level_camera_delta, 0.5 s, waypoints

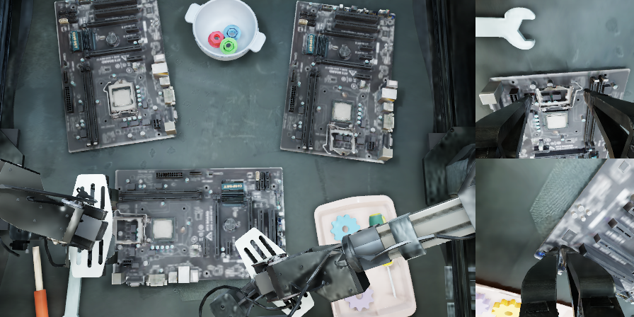R 85 848 -35, 0 100 1, -60 -1 80, 0. L -190 806 33, -1 100 2, -2 -2 100, 57. Camera 865, 3 98 19, 100 -3 0

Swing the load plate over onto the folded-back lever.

R499489499499500501500 L506491496498500498499
